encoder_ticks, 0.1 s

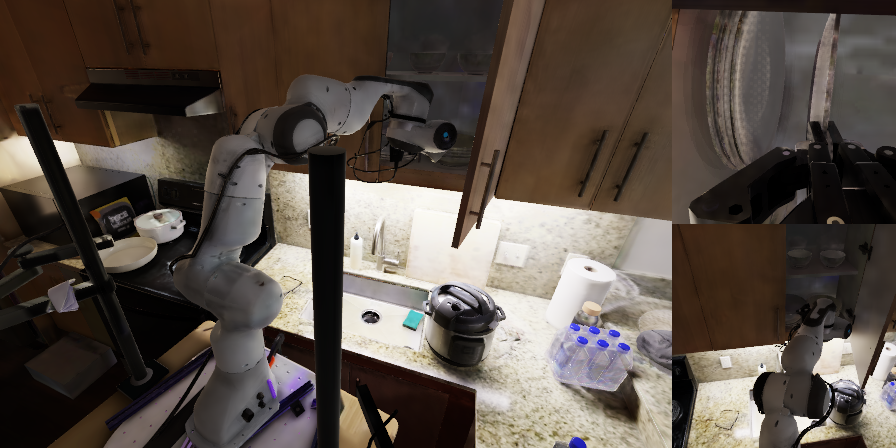R joints -1 19 -20 -90 95 124 -14, 801 -96 916, 81 55 -22, 16 15 98, 6. Camera -332 -444 1182, 77 43 -48, 49 -87 0
2033,2260,1817,1020,3125,3460,1891,6

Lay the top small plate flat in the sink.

2048,2208,1819,985,3160,3574,1912,0
